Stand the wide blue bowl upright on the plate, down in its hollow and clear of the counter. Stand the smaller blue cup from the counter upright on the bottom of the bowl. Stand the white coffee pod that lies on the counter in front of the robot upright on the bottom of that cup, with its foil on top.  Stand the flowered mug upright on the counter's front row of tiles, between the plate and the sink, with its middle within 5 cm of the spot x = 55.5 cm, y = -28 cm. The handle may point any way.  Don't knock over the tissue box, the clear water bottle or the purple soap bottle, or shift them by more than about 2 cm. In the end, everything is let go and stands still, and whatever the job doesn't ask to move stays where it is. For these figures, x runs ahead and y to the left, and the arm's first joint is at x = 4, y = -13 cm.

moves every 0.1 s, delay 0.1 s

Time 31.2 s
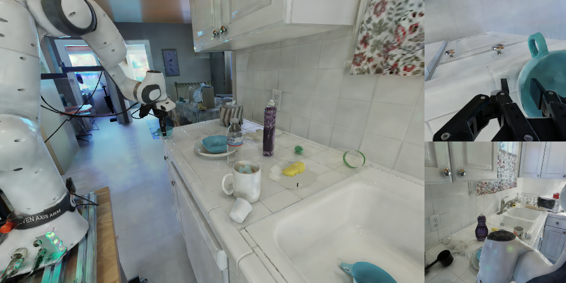C523 R423587497493597524478475594033e399462386

R502502502
R501501501
hold
hold
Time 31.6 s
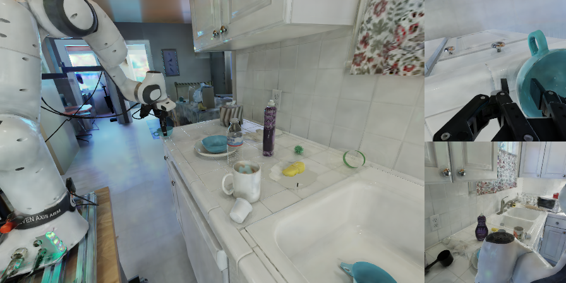C523 R424587498494597524476475594033e399463387

hold
hold
R500500499499500500468
R500500499499500500468
R500500499499500500471
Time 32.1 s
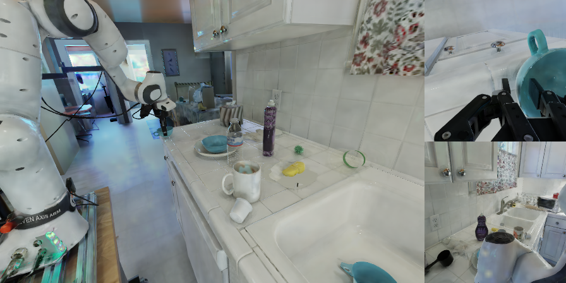C523 R424587498494597524476476594025e399463387

R499500499499500501481
R499500499499500501490
R499500499
R499489499
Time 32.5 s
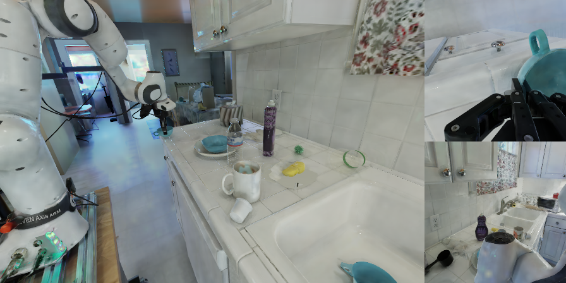C523 R424587498494597524476476594004e399463387

R500479499500501501500
R506465493500505500496
R511453487500509500496
R524446472500513500496
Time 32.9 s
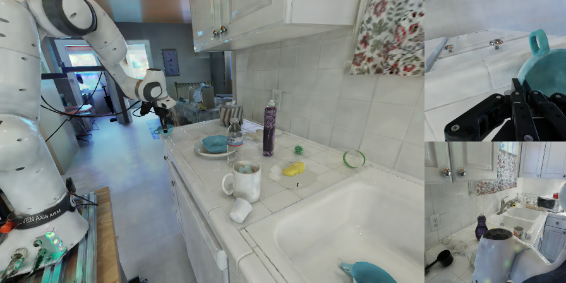C523 R425583499495597523478476595004e398462386

R534444460500515501497
R538453455501515501496
R536464453501514501497
R531475455500513501496
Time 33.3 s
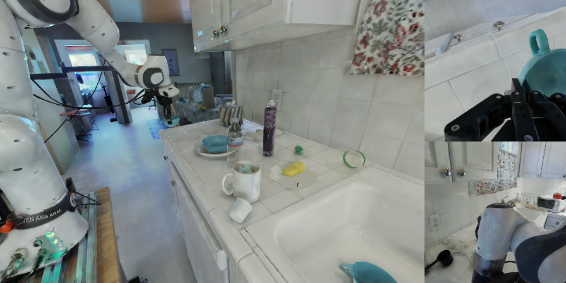C523 R436569492498597524491476597004e394457378

R517485465500509501497
R517488467500508501496
R519489467501509502497
R524488463501511502497
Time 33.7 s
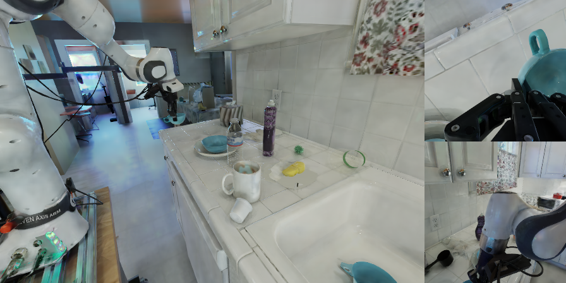C523 R446564483501597523500477597004e391455373

R519489468501509501497
R521491466501509501497
R521492466501509501497
R525493462501510502497
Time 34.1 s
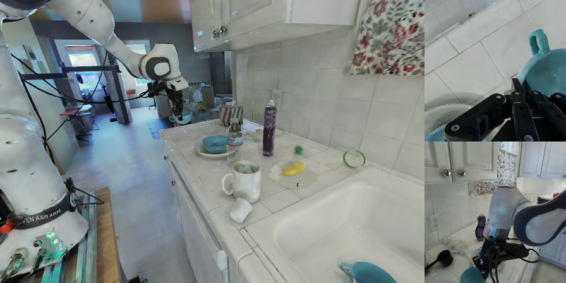C523 R455562476503597523509477597004e390454370

R518494468501509502497
R520496468502509501497
R520498468502509501497
R524500465502510501497
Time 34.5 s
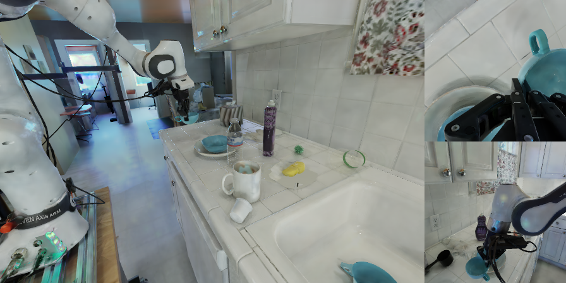C523 R464561467505597522518477596004e391453368

R519500471502509501497
R521502470502509501497
R522504470502510501497
R526507468502511500497
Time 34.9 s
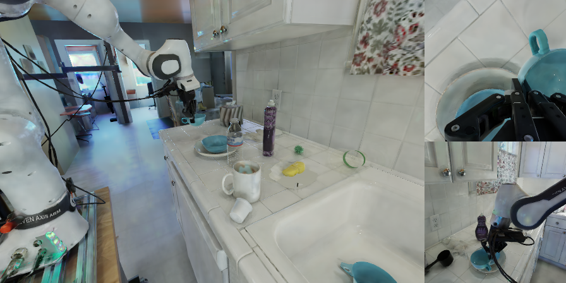C523 R473561459507598521526478594004e392453366

R521506474502509500497
R523510475503509500497
R525513476503509499497
R529516475503510499497
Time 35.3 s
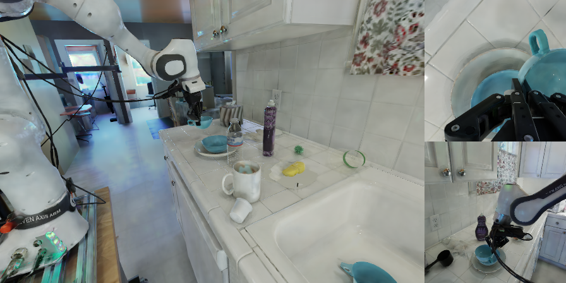C523 R480563451508598520535479591004e393453365

R525515479503509499497
R522516482503508499497
R519515486503507499497
R517513488503507499497
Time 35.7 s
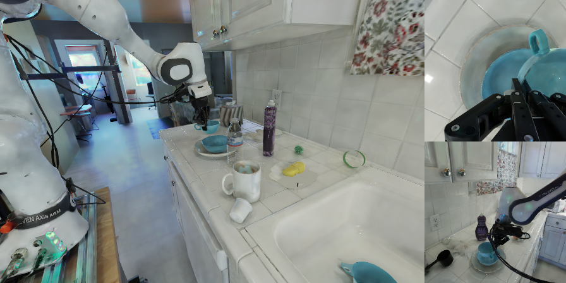C523 R488567444509598519542479588004e396454366

R515511490503506499497
R514509492503505498497
R512507494503504498497
R511506495503504498497
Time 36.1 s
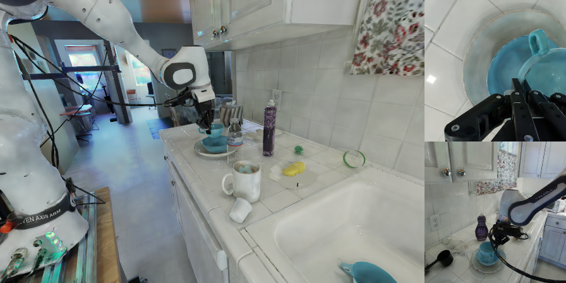C523 R492570440510598519546479586004e399455366

R510506495503504499497
R510506495503504499497
R510506495503503499497
R509504498503503498497
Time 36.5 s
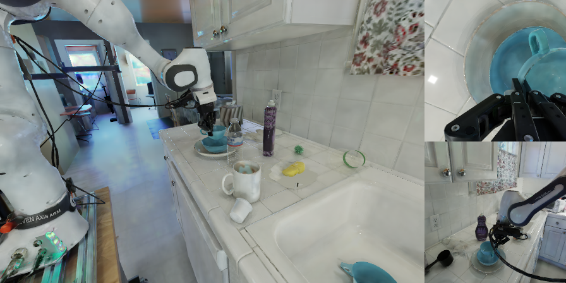C523 R494572438510598518549479585004e400455366

R507503500503502498497
R505501501503502498497
R504501502503501499497
R504500502503501499497
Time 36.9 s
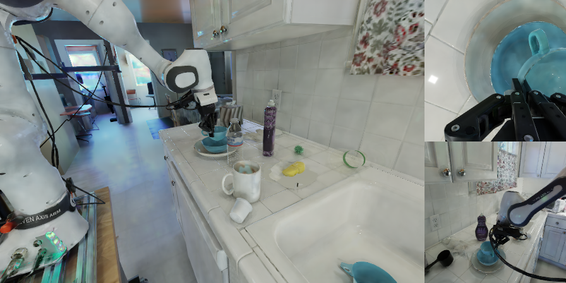C523 R495572437511598518549479584004e400455366

R504500502503501499497
R503500501
R502501501
hold
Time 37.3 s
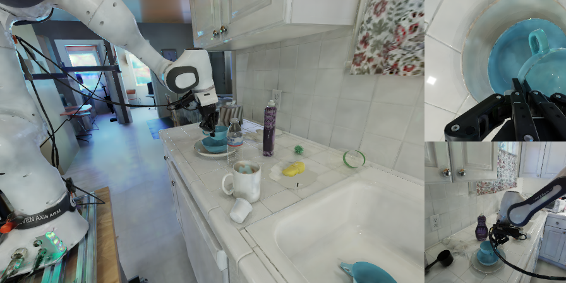C523 R496572438512597520551477583004e401455366

hold
R498501500
R498500500
R498500499
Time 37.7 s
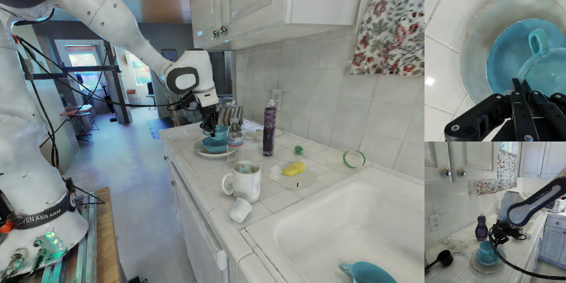C523 R496573438512597521550476583004e401456366

R498500499
R499500498
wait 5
R500508501
R500516502
R500519502
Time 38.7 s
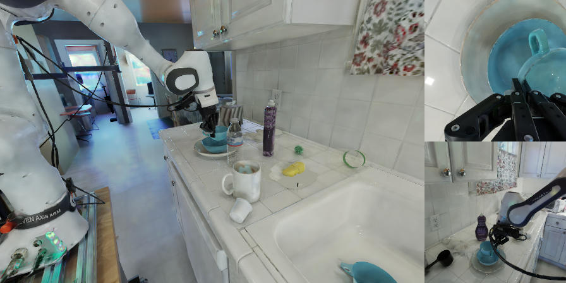C523 R496573438512597521550476583004e401456367

R501522503
R502522504
R502520504
R502517504
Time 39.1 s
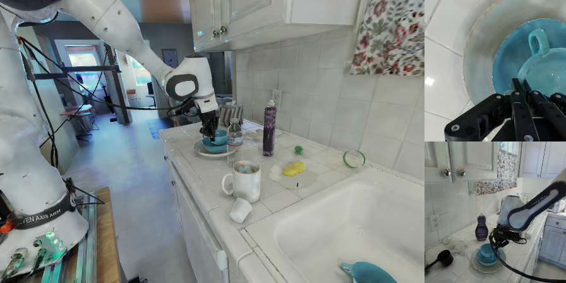C523 R496578437512597521550476583004e403457367

R502513504
R502512504
R501512504
R501513504
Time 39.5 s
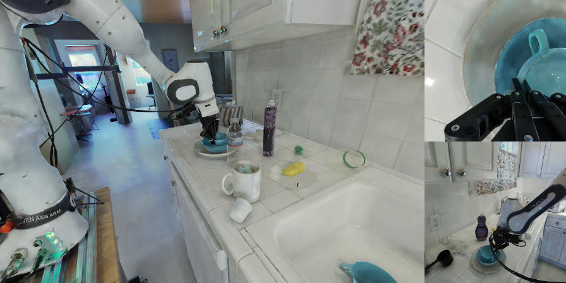C523 R496582437512597521550476583004e405458369

R501512504
R501509504
R501506504
R501504504
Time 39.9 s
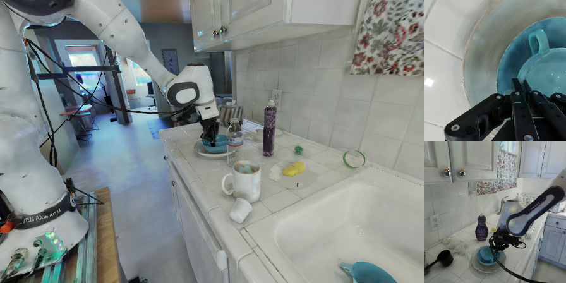C523 R496584437512597521550476583004e406458369

R501503504
R501503503
R502503503
R502502503
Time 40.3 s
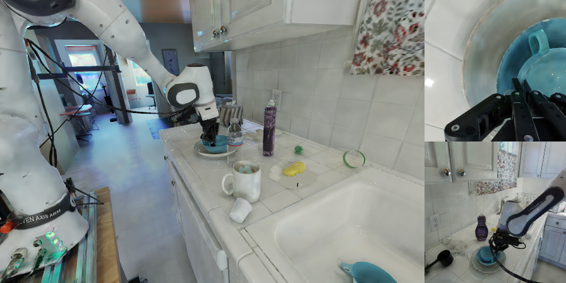C523 R496585438512597521550476583004e406458369

R502500503
R502499502
hold
hold
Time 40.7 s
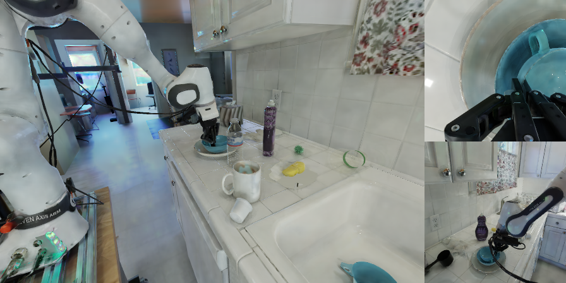C523 R496585438512597521550476583004e407459370

hold
hold
hold
hold
hold
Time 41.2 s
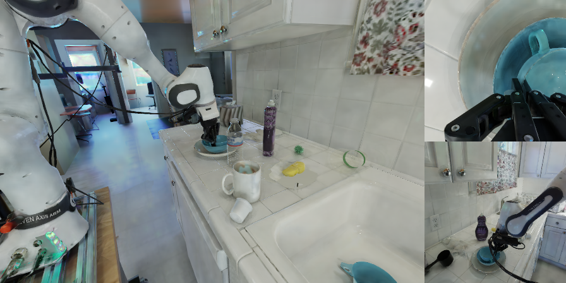C523 R496585439512597521550476583004e407459370

hold
hold
hold
R499500500500500500514
R499500499500500500512
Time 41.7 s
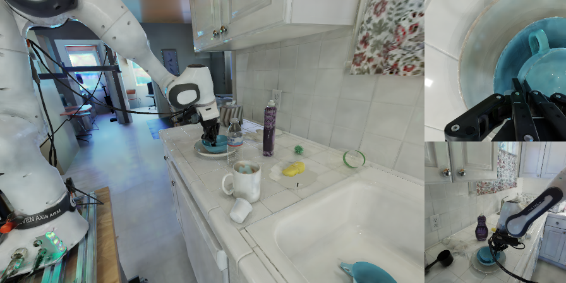C523 R496585438512597521550476583005e407459370

R499500499500500500510
hold
R498490497
R496480495
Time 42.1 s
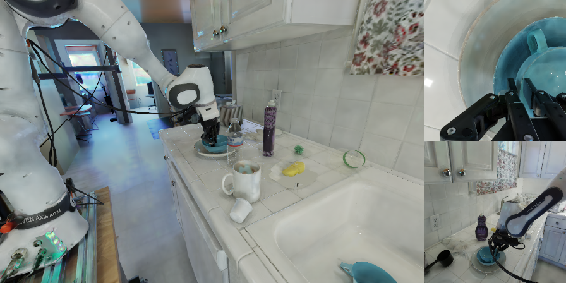C523 R496585438512597521550476583015e407459370

R493463489498496500500
R490449482497492501500
R488443464495486501500
R488442447493481501500
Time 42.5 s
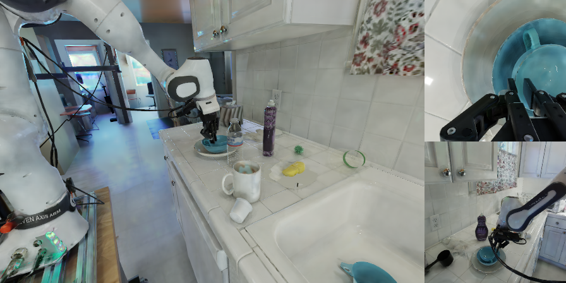C523 R496577437510597521546477586015e403457367

R490453439493481500500
R493465438493483500500
R494475441493484500500
R494487454493488500500
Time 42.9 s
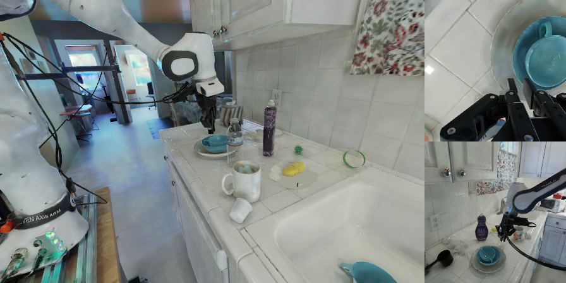C523 R495562423506598519531480593015e394452360

R497491455493488499500
R500492453493487499500
R502491447492486500500
R502492454493489500500
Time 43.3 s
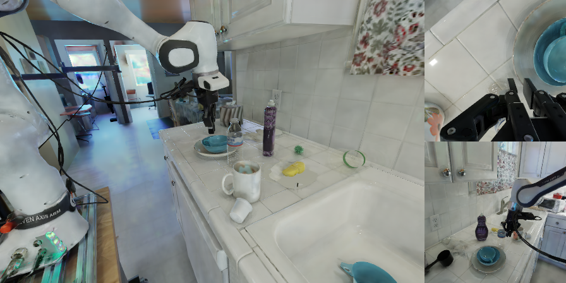C523 R496559412504599516519484597015e391452357

R507492453493489500500
R511492453493488499500
R515493450493486500500
R513495458493489500500
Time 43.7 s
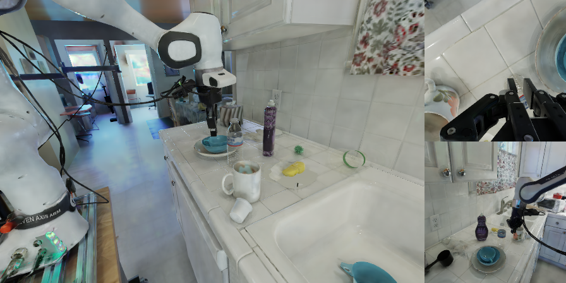C523 R498557400502599512507488599015e390451355

R518498458493488500500
R524502459492487500500
R528505458492487500500
R526507463493489501500
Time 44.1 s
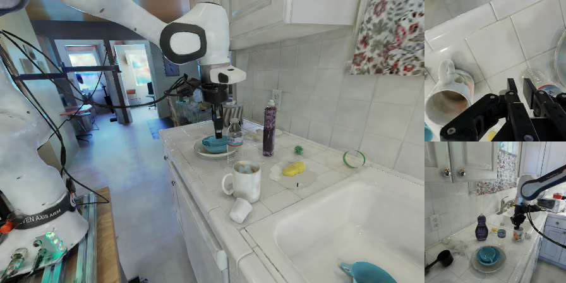C523 R503556389502600509495491599015e392452354

R526509467493490501500
R525509473493491501500
R523508476493492501500
R521507479494493501500
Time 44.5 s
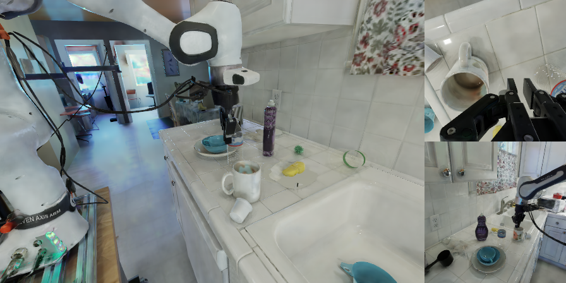C523 R509558381501600506486494599015e397453355

R518506480494494501500
R516505482495495501500
R514504483495495501500
R512504484495496501500
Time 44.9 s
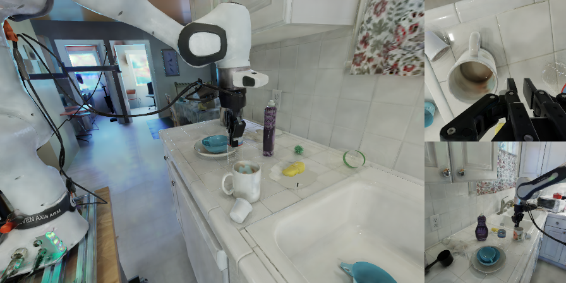C523 R513559379500600505480495598015e402454356

R512504484495496500500
R511504484495496500500
R509503485495497500500
R508502487496498500500
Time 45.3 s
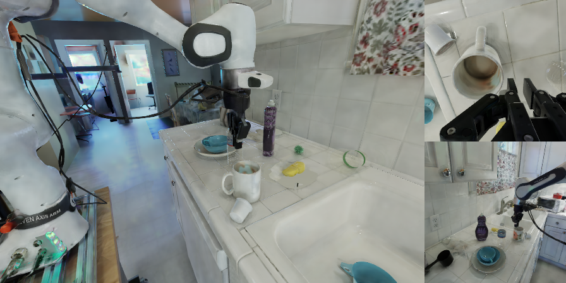C523 R516560377500600504477496597015e404455356

R506502488496499500500
R505501489496499500500
R504501490496499501500
R504501490496499501500
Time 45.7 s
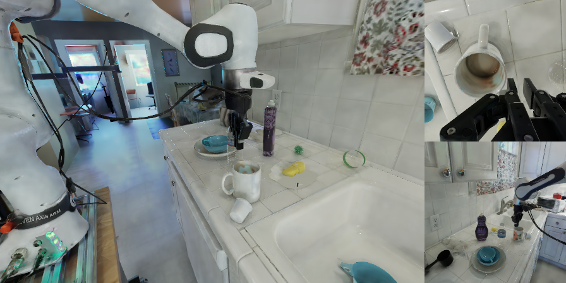C523 R516560376500600503476497597015e405455356

R503501492497500501500
R502501495
hold
hold
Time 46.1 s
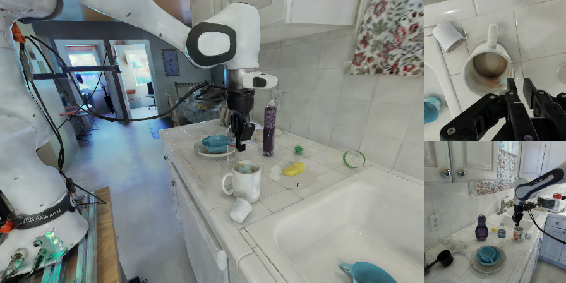C523 R517560373499600500476500597015e406456356

R499500502
R499500502
hold
hold
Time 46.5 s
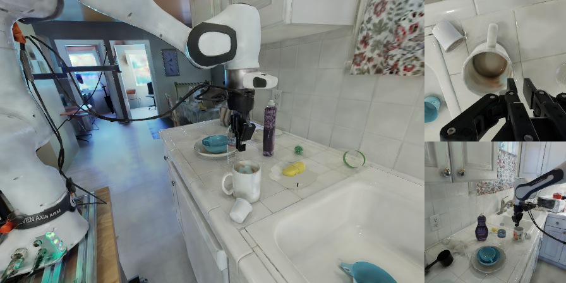C523 R517560374499600500475500597015e406456356

hold
hold
R500513500500500499521
R500524500500500499521
